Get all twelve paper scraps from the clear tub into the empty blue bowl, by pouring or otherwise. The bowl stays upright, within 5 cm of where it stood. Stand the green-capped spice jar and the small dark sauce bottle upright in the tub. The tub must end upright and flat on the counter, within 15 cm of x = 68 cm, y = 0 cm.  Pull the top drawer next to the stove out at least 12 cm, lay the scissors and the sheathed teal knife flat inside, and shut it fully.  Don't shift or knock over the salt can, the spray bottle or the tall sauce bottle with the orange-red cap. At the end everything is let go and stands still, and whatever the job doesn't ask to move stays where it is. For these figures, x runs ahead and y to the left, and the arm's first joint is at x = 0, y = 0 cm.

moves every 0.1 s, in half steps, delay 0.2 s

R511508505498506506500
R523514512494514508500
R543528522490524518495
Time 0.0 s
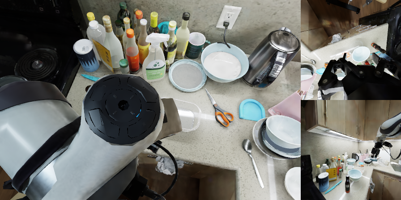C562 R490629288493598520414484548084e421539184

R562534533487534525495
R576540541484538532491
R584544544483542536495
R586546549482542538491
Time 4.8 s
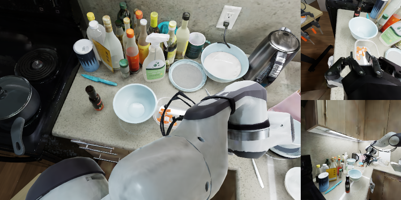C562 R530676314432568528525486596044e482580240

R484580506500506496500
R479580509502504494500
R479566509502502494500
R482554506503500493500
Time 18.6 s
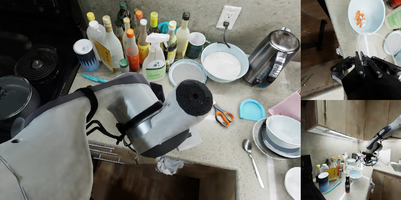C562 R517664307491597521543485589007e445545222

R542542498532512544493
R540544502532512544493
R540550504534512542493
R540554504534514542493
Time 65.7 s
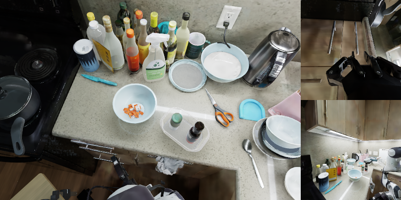C562 R461726291444497583499400496033e499608231

R500494500
R499492497
R499492497
R499492497
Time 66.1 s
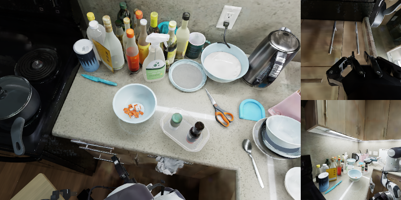C562 R461727291443498582500400497033e499609231

R499492497
R499494497
R497494497
R497496497
R497496497
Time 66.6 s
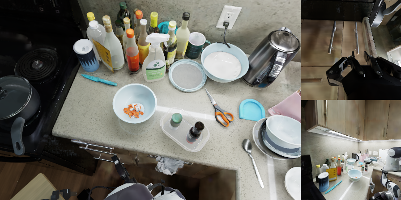C562 R462726291443498582499400497033e499608231

hold
hold
hold
hold
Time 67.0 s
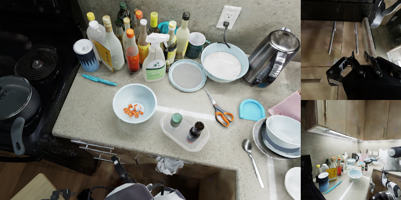C562 R461726291443498582500400497033e499608231

hold
R494500510
R484500522
R473500539
R464500554
R461500562
R463502563
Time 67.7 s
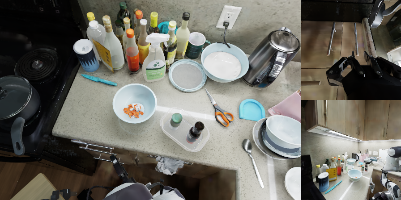C562 R459725292442498581500400497033e499607232

R469502554
R477502545
R488502530
R496504520501506498500
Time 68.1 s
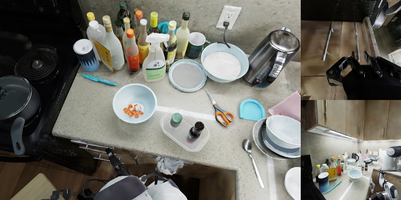C562 R454725300441497581500400497033e497607235

R501504513501506498466
R504504512501506498466
R504504512501506498468
R504504512501506498478
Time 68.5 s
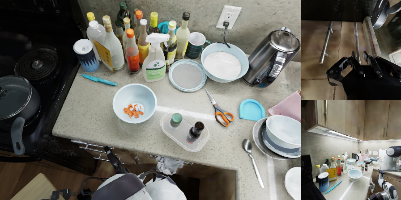C562 R452725301441498580500400497021e496607236

R502500512503506499487
R502500512503504499487
R502500512503504499487
R502500512
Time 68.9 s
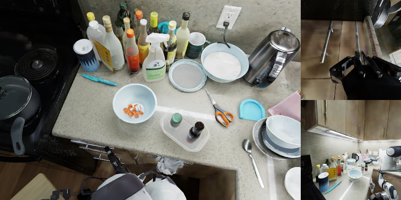C562 R453725302442498581500400498013e496607236

R502500512
R502500512
R502500512
R498500495503496499490
R494500478503492499490
R489500450503482499490
R483500421503472499490
R477500395503464499490
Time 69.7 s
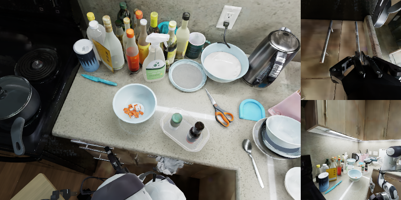C562 R453725301442498582499400497013e496607236

R473498378500458500490
R471498371499456502490
R471500371499454502490
R471500373499454502490
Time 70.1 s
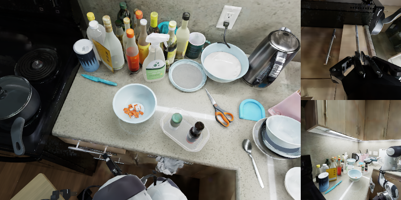C562 R450725290431499572497400497013e497606235

R470500375499452502490
R471500377498452504490
R471500384498452504490
R474500402498460504490
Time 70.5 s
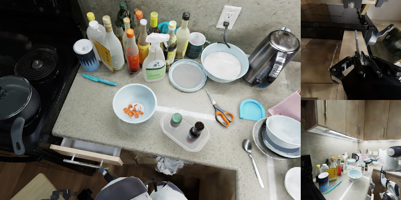C562 R448725277421500561497400496013e497606234

R476500412498464504490
R477500421498466504490
R478500424498468504490
R478500428498470504490
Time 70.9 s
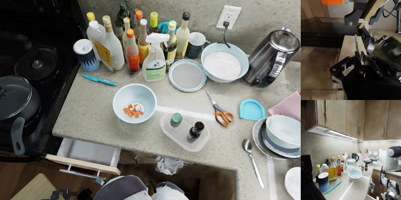C562 R447725267413500550497400496012e497605235

R479500435498474504490
R480500440498476504490
R479500441498476504490
R479500441498476504490
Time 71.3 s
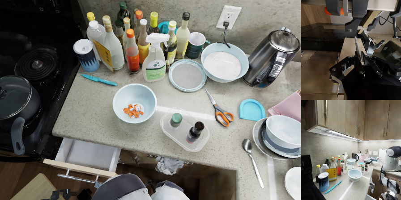C562 R446725262410501543497400496012e496605236

R478500439498476504490
R479500441498478504490
R480500448500480504490
R481500453500482504490
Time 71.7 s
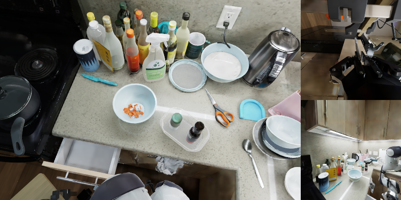C562 R445725260408501540497400496013e496605236

R481500457500482504519
R481500457500482504519
R483500458500484504519
R489502474500490504512
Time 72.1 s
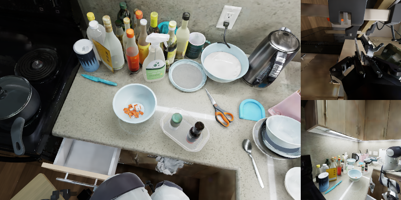C562 R444725257407501536497400496020e495605237

R500500489
R507498499
R512498503
R513500505
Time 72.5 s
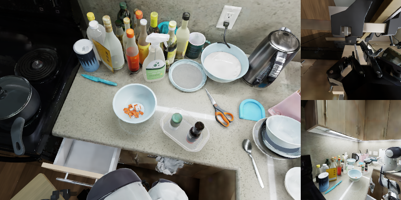C562 R441725253405500531499400497032e495606238

R508500506
R505500504
R503500503
hold
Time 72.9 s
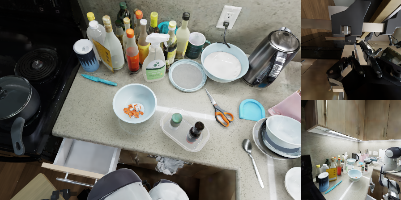C562 R443725253405500531499400496032e495606238

hold
hold
R498500504
R497500503
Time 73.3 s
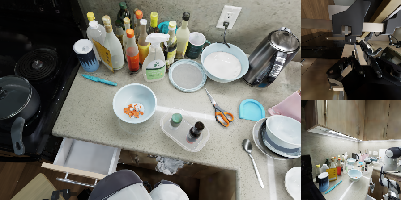C562 R443725253405500532499400496032e495607238

R497500503
hold
hold
hold
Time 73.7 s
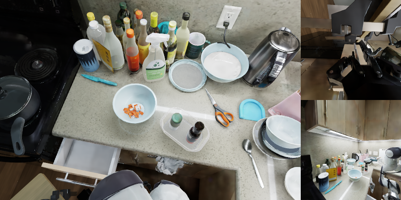C562 R443725253405499532500400496032e495607238

hold
R520502493
R540502486
R560500480
R575496475
R578478480498498499500
R572464489499496497500
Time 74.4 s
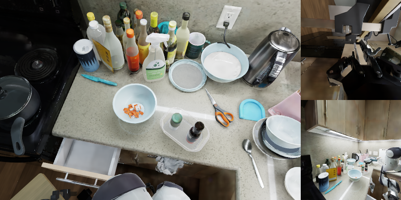C562 R447725252405500532499400495032e496607236

R559432509500490494500
R549402527503484488500
R536380543505480483500
R524370556505476478500
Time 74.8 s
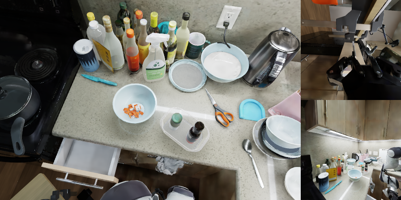C562 R458721250405501531498400494032e497604233

R504368562506474476500
R489372567506474474500
R478380573509474473500
R473388575510474472500
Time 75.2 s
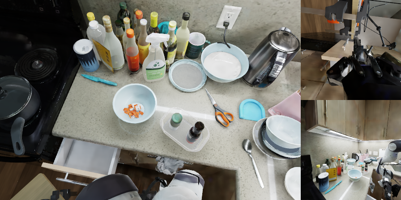C562 R464706258403508521489401489032e491589234

R471406575510474472500
R470422572509476469500
R471438570509478467500
R473450571511478468500
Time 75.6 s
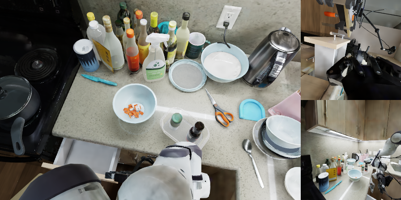C562 R463691271402518508480404481032e480575237

R473458571511478468500
R474464574511478468500
R476468579512478466500
R479470582514476467500
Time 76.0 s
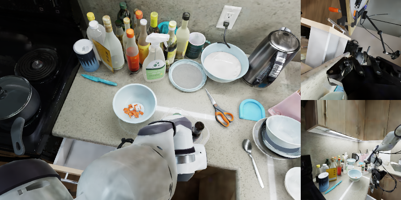C562 R460683282405531499471408473032e471566237

R479474587515476465505
R480476589515476465505
R480480594515476463505
R480482594517476464500
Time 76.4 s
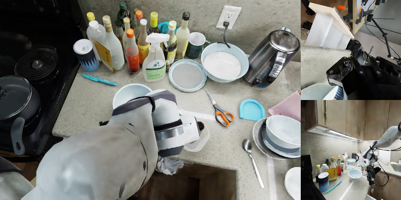C562 R458679293411545490462416463035e464562239

R480484596517474464500
R480486596518474462500
R481488598520476463500
R481488598520476463500
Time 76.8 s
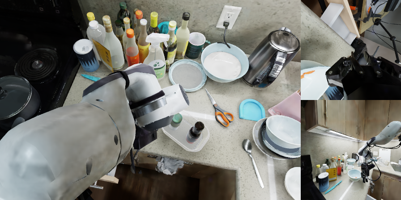C562 R455677308423562483453428449037e457560241

R481488598520476463500
R481488598520476463500
R480490600522476462505
R479490602522476462505
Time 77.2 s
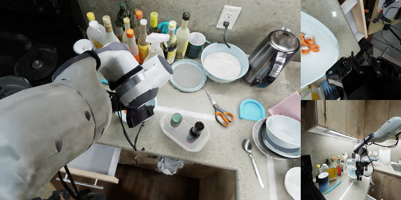C562 R454676320436574480449440438037e453559243

R479492602523474460505
R480492604523474460500
R479494606525474461500
R479498606525476461500
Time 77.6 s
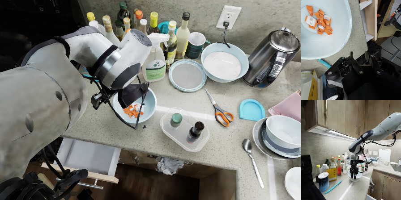C562 R452675334454587482448457426043e448560246

R481504609524476462500
R481506609524474462500
R482510612525474461500
R482512612525474461500
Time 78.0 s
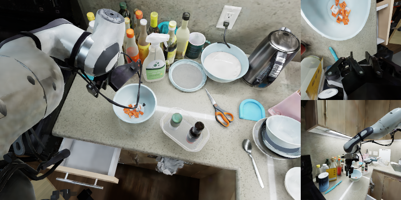C562 R451674347475596488452476416043e442560249

R482518610525474461500
R484520602524476464500
R486518581520482474500
R487522566516486478500
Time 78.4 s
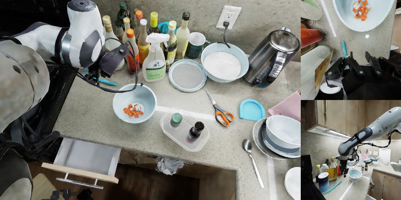C562 R450675361495600497461495408043e438563253

R492524555513490484500
R492524551512492486500
R489518541511494489500
R488518534508494492500
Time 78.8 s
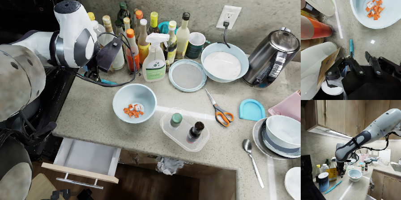C562 R450679369506600503467505406043e436567256

R487516527507496494500
R487516525506498496500
R486516522506498496500
R486518522506498496500
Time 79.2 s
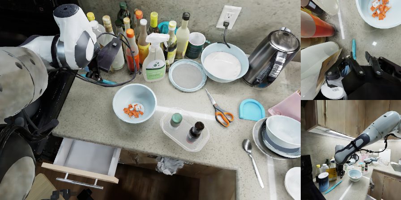C562 R451682371508600505469507405043e435569258

R486518522506498496500
R484512522505498498500
R483506521
R483500519505498498500
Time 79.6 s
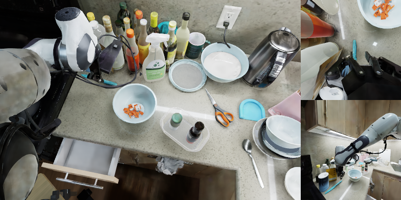C562 R451685371509599505469508405043e435570259

R483498519505498498500
R483498519505498498500
R485498515
R489500511
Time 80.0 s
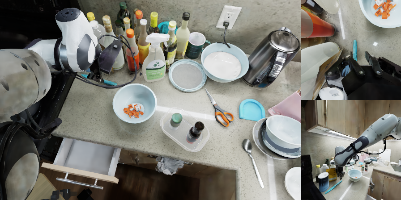C562 R451685372509599506470509405043e435571260

R496502505
hold
hold
hold
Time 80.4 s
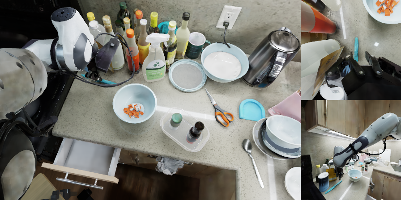C562 R449685374510599508471510405043e433571260

hold
hold
R496498498
R496498498
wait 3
R496518498503498499500
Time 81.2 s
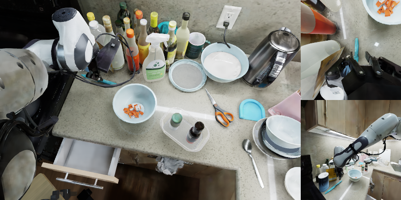C562 R449685374510599508470510405043e433571260

R496536498505496498500
R500558500
R502574496500500500500
R505578498
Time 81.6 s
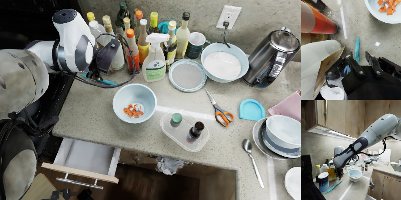C562 R449688375510599510470512405043e434573261

R508576501
R510562506
R511550509
R510530508
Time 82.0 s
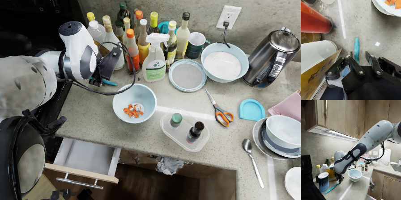C562 R449699374509599509470511405043e434577264

R510514508
R508504508
R506500507
R505500504501500498460
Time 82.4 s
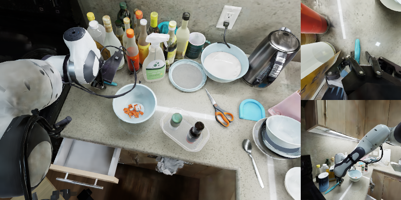C562 R450703374509599509470511405043e434580266

R506502502501500498460
R506504500501500498460
R504504500501500498468
R504502502501500498478
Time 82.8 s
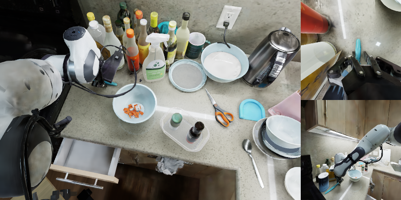C562 R450702375509599509470512405027e434580266

R504502502501498498480
R503502499499498497480
R503502499499498497480
hold
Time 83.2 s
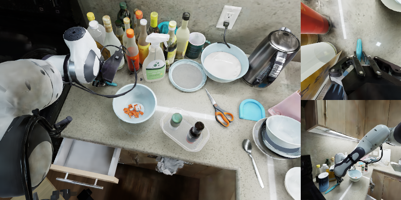C562 R450702375510599510470512405020e435580266

hold
hold
hold
R497488497
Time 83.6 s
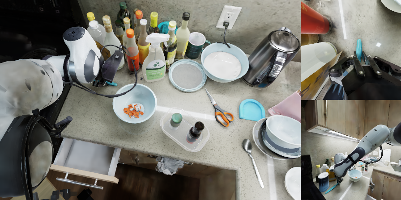C562 R450702375511599510471512405020e435580266

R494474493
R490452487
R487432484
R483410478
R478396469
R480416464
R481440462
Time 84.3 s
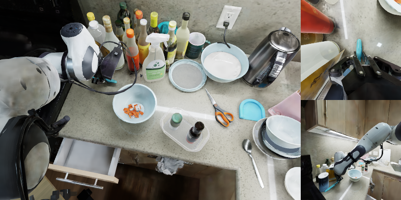C562 R450695377511599511471514405019e434577264

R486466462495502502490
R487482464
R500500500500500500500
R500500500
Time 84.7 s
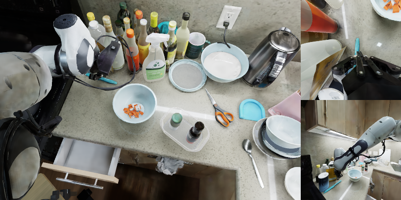C562 R449690376511599511471514405000e434573262

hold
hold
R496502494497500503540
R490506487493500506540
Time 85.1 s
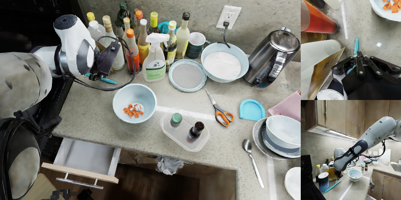C562 R449690376511599511471514405000e434573262

R490514483490500509540
R489522480486500512540
R490530487486500514540
R493538497488500514540
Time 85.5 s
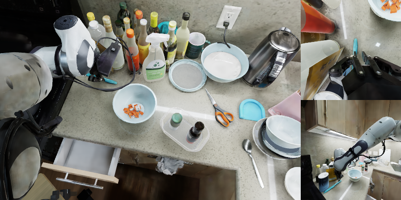C562 R449691374511599509471512405025e434574262

R493528506490498513533
R492528510495496511525
R491526511496496509516
R489522511499496508506
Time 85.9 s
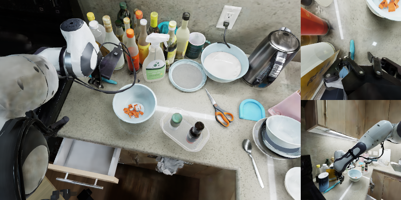C562 R449696372508600503469506405061e435576264

R489520511499496508500
R491518511499496508500
R490516513501496509500
R492514514501496507500
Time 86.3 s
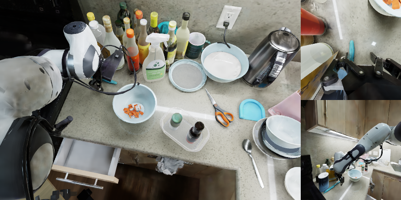C562 R449700371508600502469504405071e436579265

R492512514501496507500
R492510514501496507500
R491508516501496507500
R491504516503496508500
